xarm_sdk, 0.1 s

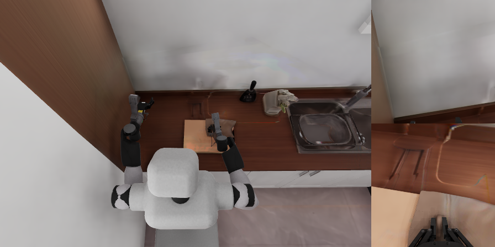R 520 -192 38, 76 10 -64, 13 -99 0, 10. L 574 222 291, 96 -13 -23, -13 -99 -2, 70. Camera -136 -35 1255, 49 2 -87, -1 -100 -2
right.set_servo_cartesian([520.4, -191.7, 37.7, 179.8, -50.3, 7.6])
right.set_gripper_position(123)
left.set_servo_cartesian([573.6, 222.0, 291.4, -176.2, -76.6, -11.4])
left.set_gripper_position(850)

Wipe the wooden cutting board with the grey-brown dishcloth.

right.set_servo_cartesian([516.8, -230.6, 34.0, 179.8, -49.9, 3.5])
right.set_gripper_position(0)
